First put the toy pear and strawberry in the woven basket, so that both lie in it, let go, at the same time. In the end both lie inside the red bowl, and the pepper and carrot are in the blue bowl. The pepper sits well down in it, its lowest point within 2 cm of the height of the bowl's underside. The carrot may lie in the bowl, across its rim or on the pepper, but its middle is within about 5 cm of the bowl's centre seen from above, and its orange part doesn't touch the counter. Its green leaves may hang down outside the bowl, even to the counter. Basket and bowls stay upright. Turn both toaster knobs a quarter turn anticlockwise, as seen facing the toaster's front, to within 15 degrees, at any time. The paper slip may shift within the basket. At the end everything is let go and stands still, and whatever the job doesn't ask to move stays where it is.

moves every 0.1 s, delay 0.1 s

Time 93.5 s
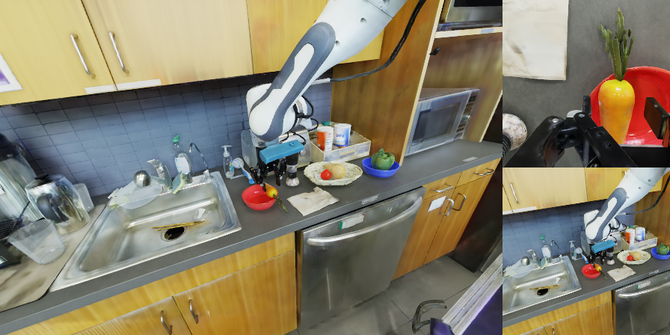C526 R506592399504600501410504457056e580463333

R499509498
R499509498
R499509498
R499509499
R499507499
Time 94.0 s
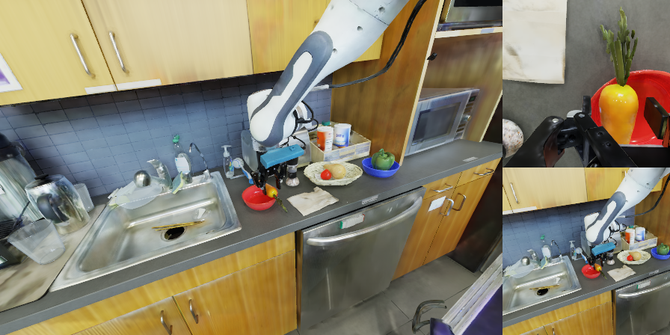C526 R506596399504600501410504457056e579465334

R499505499
R498502498
R498500498
R498499498
R498499498
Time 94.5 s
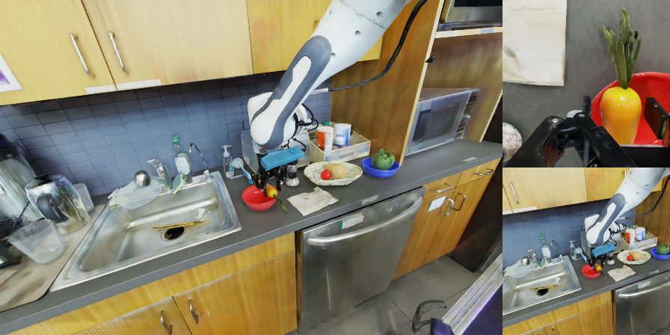C526 R506597399504600501410504457056e579465335

hold
hold
hold
R500498499
R500498498
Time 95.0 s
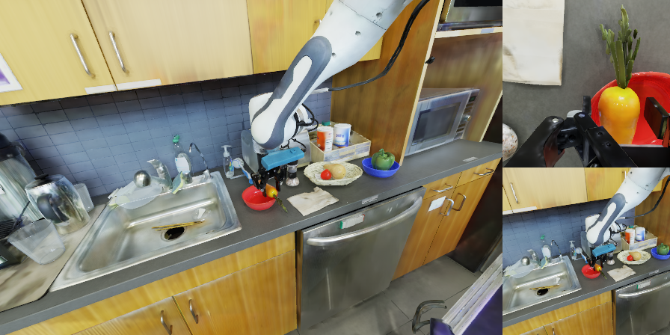C526 R506598399502600500410502456056e579465336

R501498499
R501498499
R501498499
R502498499
R502499499
R502500499
R502500499
R502501499
R502500499500500500460
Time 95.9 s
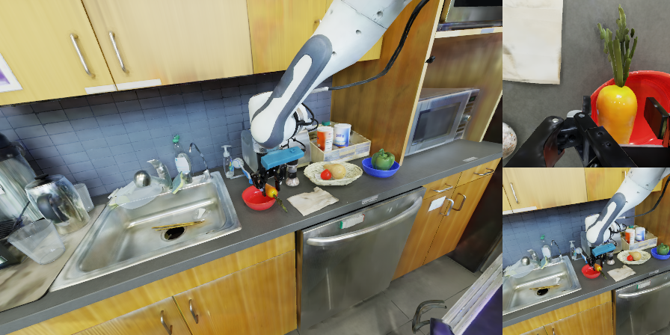C526 R505597399502600500410501456056e580465336

R502500499500500500460
R502500499500500500460
R501499500501500500460
R501500500501500500466
R500500500501500500466
